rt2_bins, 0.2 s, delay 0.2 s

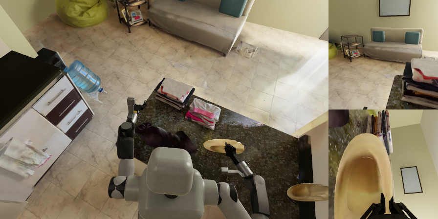R 317 -346 128, 89 44 -8, 15 -12 98, 5. L 574 234 174, 96 -10 -26, -10 -99 1, 70. Camera -97 38 1135, 54 1 -84, 6 -100 2

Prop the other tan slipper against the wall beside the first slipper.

0 128 128 128 128 128 128 255 128 128 128 128 128 128 0
